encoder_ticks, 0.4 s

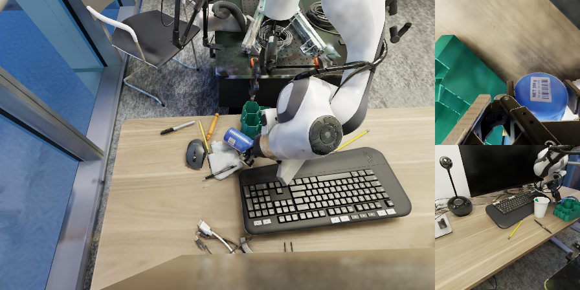R joints 10 73 -32 -59 13 107 115, 662 -158 35, -35 -25 -90, 78 -62 -13, 57. Camera 958 -261 651, -44 0 -90, -2 100 1
2167,2874,1689,1378,2199,3269,3359,57

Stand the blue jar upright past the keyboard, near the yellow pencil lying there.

2180,2709,1699,1257,2212,3236,3224,40
